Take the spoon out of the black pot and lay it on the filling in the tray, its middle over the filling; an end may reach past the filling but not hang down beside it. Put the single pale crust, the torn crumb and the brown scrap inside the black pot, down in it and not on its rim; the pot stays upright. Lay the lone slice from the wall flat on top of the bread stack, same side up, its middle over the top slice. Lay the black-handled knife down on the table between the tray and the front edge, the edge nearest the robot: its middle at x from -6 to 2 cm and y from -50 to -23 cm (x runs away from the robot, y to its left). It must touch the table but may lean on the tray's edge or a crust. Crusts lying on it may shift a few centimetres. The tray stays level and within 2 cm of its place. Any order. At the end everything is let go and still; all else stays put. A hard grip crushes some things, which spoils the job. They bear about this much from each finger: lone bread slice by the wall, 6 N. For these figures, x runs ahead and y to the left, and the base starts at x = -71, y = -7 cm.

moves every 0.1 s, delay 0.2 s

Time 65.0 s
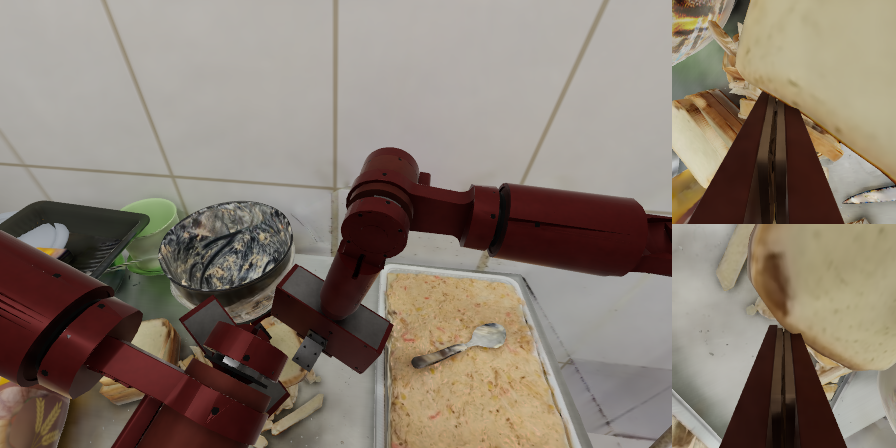C541 R486614312476596511415474545000e574537294 L456614309468586539564551442000e413529293 E500542

B498519500
B497519500
B497519500
B497519500
B498519500
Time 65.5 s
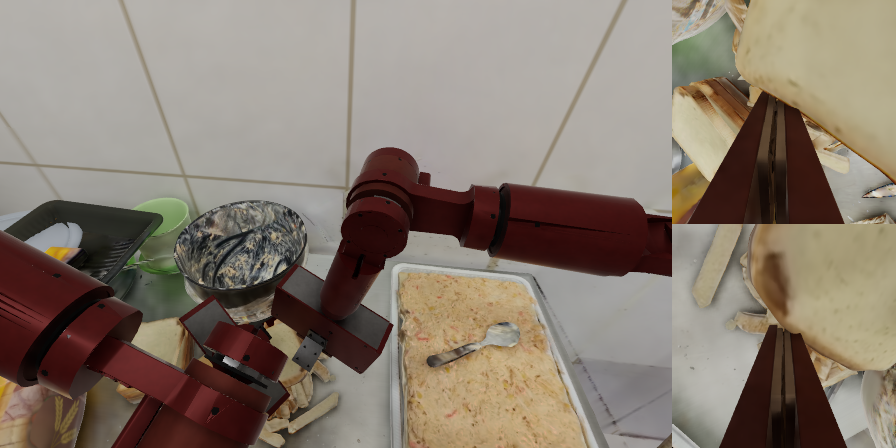C541 R495621311476596511415474545000e582544293 L464621308468586539564551442000e422535292 E500542

B498519500
B498519500
B498519500
B498519500
B498519500
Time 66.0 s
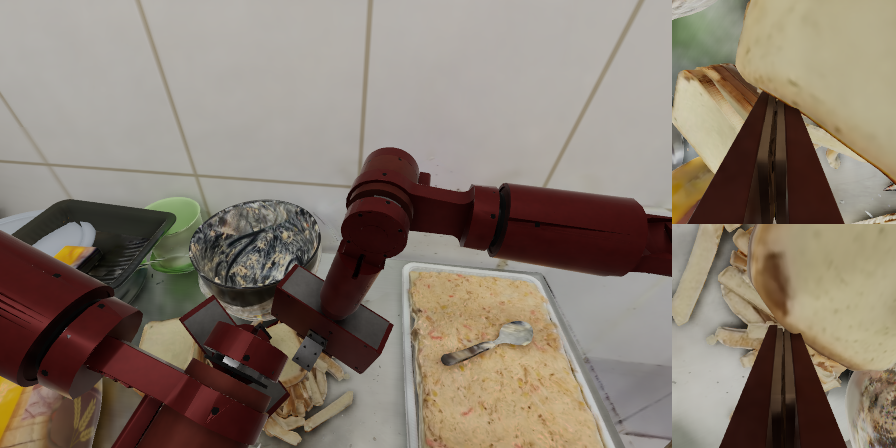C541 R489617311476596511415474545000e576540293 L458617308467586539565551443000e416531291 E500542

B498519500
B498519500
B498519500
B498519500
B498519500
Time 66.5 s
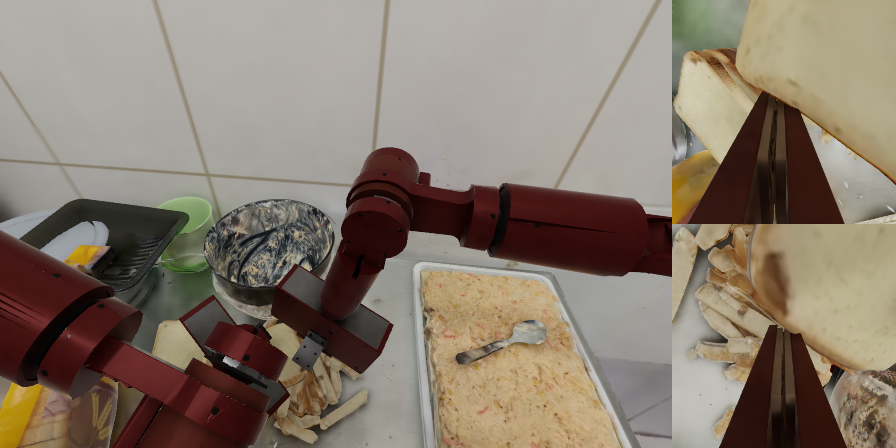C541 R487613307476596511414474545000e574536289 L456613304467586539565551443000e414527287 E500542

B498519500
B498519500
B498520500
B498520499
B498520499
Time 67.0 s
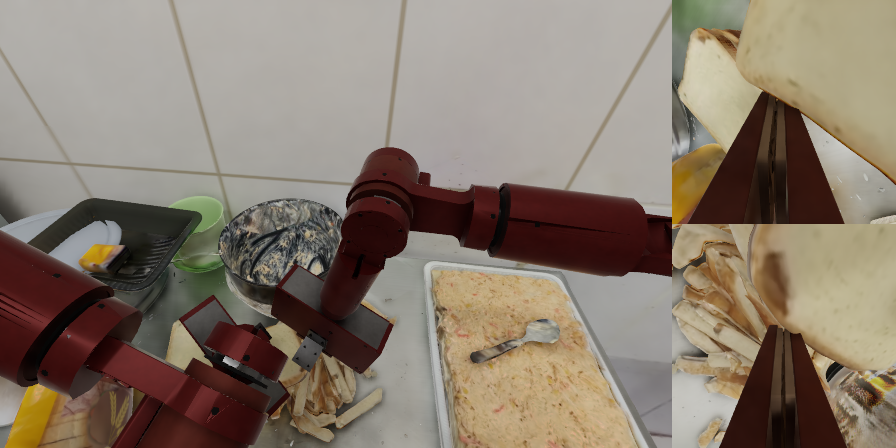C541 R490618311476596511415474545000e578540292 L460618308468586539564551442000e418532291 E500542

B498519500
B498519500
B498519500
B497519500
B497519500
